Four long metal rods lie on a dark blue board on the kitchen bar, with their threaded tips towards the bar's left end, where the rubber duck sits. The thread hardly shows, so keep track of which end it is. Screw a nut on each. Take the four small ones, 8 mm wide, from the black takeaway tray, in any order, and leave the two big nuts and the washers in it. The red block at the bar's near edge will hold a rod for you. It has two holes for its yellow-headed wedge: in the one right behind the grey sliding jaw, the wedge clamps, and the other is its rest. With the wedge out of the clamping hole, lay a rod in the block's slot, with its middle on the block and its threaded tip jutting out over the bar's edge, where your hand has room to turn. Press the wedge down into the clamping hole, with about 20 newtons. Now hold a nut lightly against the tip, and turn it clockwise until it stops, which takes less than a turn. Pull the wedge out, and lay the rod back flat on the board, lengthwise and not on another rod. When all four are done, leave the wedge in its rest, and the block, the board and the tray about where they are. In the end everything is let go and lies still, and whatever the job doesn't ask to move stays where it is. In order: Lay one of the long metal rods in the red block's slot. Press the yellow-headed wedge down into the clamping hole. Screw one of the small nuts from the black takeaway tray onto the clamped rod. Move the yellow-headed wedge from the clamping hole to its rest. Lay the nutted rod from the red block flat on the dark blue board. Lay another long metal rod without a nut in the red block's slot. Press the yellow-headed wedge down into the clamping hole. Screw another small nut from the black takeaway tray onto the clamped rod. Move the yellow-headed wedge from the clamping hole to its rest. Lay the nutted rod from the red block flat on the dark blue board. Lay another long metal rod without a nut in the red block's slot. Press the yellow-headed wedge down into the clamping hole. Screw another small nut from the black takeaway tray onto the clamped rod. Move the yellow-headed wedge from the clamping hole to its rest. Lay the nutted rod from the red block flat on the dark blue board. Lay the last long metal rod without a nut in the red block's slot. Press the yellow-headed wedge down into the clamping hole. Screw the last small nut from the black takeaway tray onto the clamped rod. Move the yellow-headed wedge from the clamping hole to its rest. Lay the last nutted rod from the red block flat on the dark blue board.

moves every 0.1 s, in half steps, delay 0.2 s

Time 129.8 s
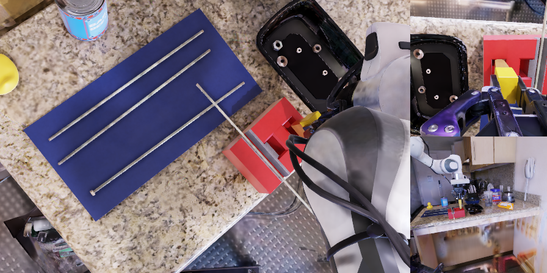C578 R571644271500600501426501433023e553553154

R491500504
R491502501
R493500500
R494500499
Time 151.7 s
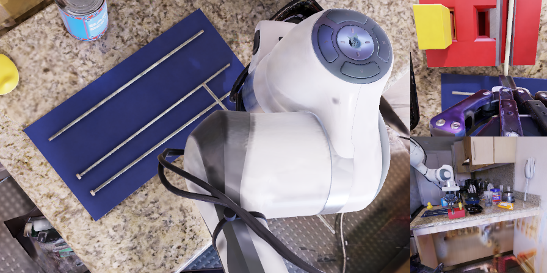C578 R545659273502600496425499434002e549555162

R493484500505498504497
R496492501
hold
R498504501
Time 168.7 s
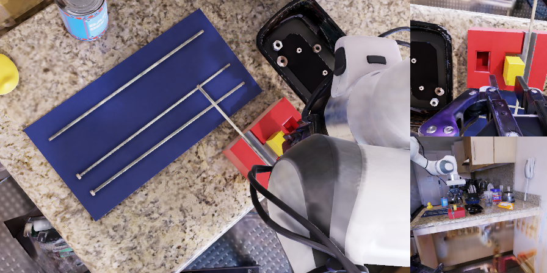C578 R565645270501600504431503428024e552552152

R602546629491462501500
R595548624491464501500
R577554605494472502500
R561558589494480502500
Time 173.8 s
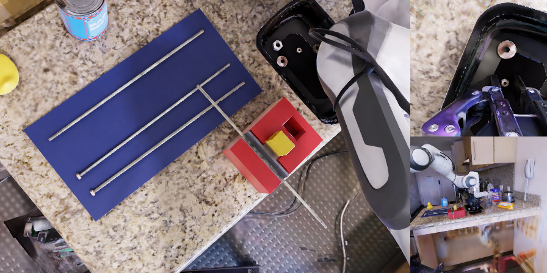C578 R591674301500600500457500410022e564571190

hold
R500498500500498500478
R500498500500498500478
R500498500500498500480
R500498500500500500489
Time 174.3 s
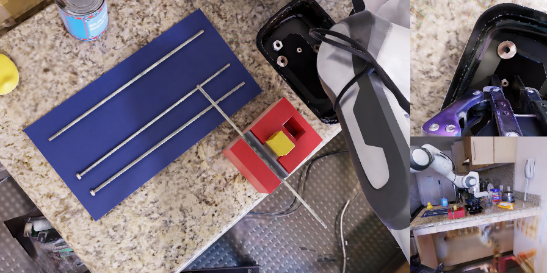C578 R591674301500600500457500410015e564571190

R500498500500500500494
R500498500500500500494
R500498500500500500494
R500498500
R500498500
R500498500
R500500500
R500492500
R500486500
R500446500
R500408500
R499368491499504503494
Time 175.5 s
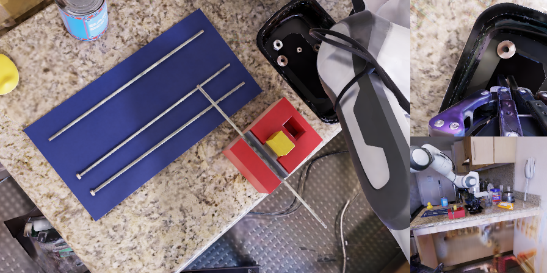C578 R591674301500600500457500410006e564571190

R499344481502508506494
R496372449515530521494
R493410420527552535494
R496458389530568550494
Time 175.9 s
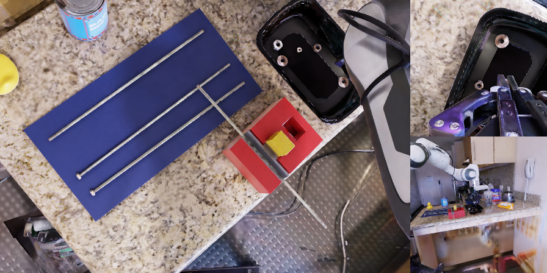C578 R592657302498600503456502410006e563567185

R497488369531574556494
R493504359528576561494
R489506357526574565494
R484504358522570570494
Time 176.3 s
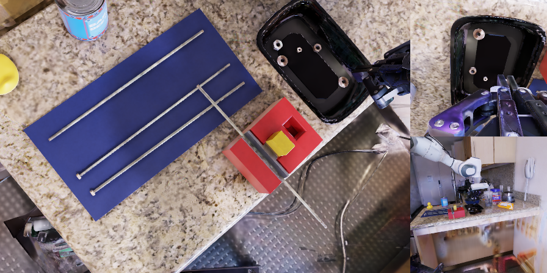C578 R592648291476594523430500428006e562558169

R486500361520566574494
R487498365515562577494
R485494369514556583494
R481488374511548587494
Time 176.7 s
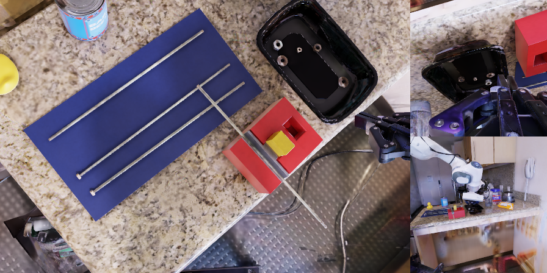C578 R592649273456578545413476457006e559553152

R480484380510544592494
R482482383508538596494
R485482387507534598494
R489482389503526600494
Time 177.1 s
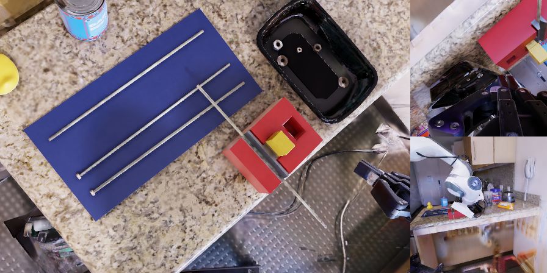C578 R591650254441552562423440478006e558551142

R494486392500520602494
R505500402500514585494
R515516412498508567494
R520526420498504550494
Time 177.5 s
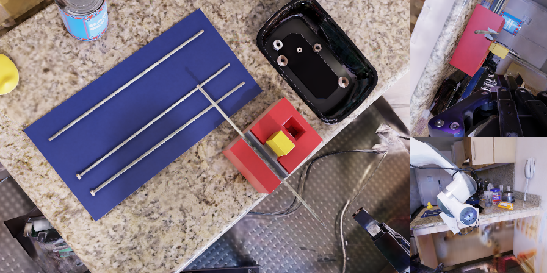C578 R589648236433519572457411484006e563552141

R520530423497498538494
R515522444498494526494
R509512464499494516494
R506502481498492508494
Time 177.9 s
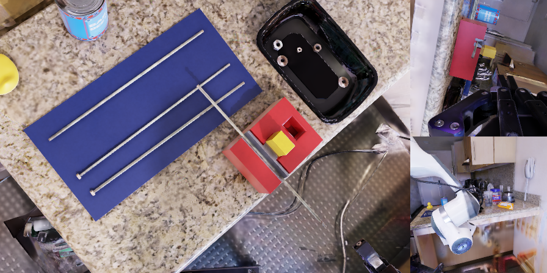C578 R591652224435502576480403486006e571554146

R502496489498490504494
R502494489499492503494
R502494489499492503494
R502496492499494503494
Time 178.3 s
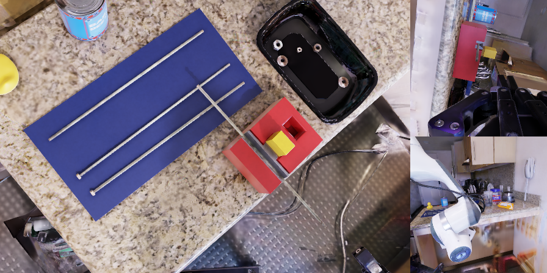C578 R592654222435500576483402486006e574555149

R502500496
hold
hold
hold
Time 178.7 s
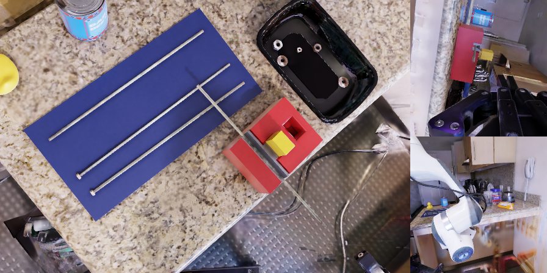C578 R592653221433499574484402485006e575555149

hold
hold
hold
hold
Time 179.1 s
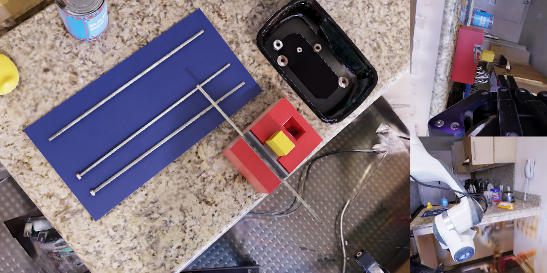C578 R592653221432499573485402485006e576556151

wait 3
R487518516e505504514
R457556544e517516546
R442578557e524522563
R449574550e524522559
R467558533
R490536517501506497494
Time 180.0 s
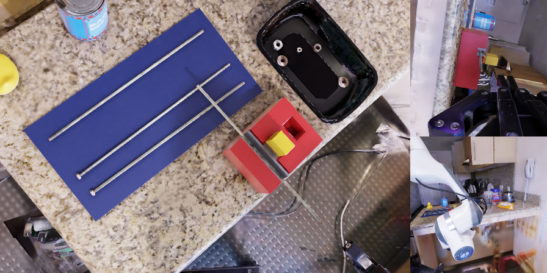C578 R588657225431499572487402486006e577557154

R505520511501508494494
R507512510501508494494
R507510510501506494494
R503508508502506496494
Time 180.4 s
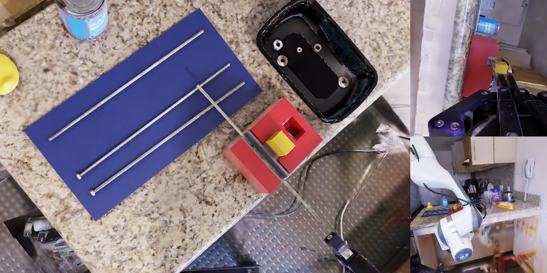C578 R584662227430499572487402486006e579559158

R499506506
R497504502
hold
hold
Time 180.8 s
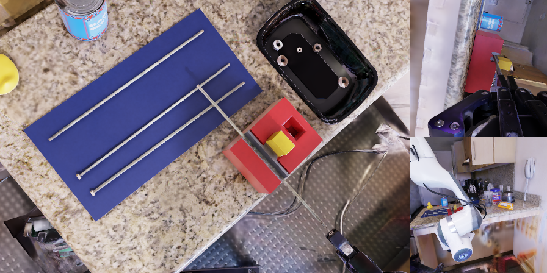C578 R585663228432500573485402486006e579559159

hold
hold
hold
R497500502
